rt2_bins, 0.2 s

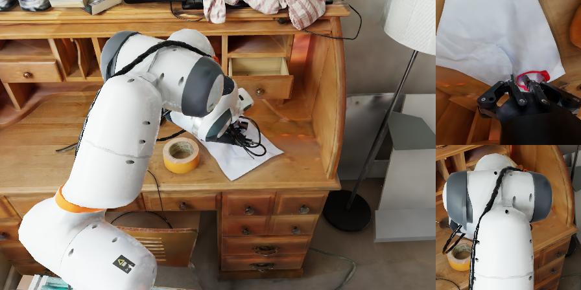R 644 -199 28, 40 -4 -92, 13 99 1, 29. Camera -277 -248 957, 68 6 -73, 9 -100 0

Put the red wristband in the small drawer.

0 128 127 129 127 129 126 255
